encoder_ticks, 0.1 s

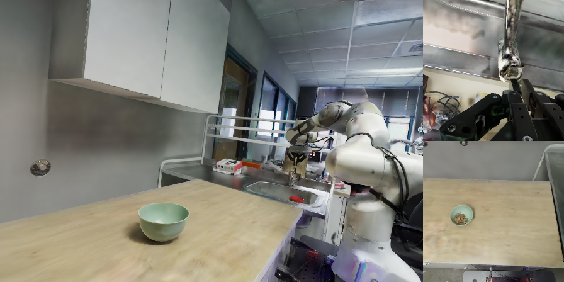R joints -79 48 20 -66 -27 135 25, 333 -798 161, 9 -43 -90, 98 21 0, 11. Camera 107 754 331, 52 -85 -5, -85 -52 12
1149,2592,2274,1302,1740,3579,2333,11

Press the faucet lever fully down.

1150,2598,2274,1311,1742,3575,2330,11
